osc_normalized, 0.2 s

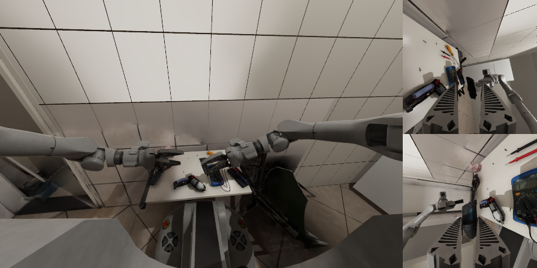R 200 -5 168, -2 90 -43, 9 -42 -90, 42. L 233 127 191, 25 -94 -24, -14 -28 95, 71. Base. Camera -241 28 607, 86 -2 -50, -2 -100 1

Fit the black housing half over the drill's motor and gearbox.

[0.013, 0.031, -0.052, -0.176, -0.099, 0.094, 0.38, 0.074, 0.068, -0.021, 0.161, -0.128, -0.073, -0.20, 0.000, 0.000, 0.000]
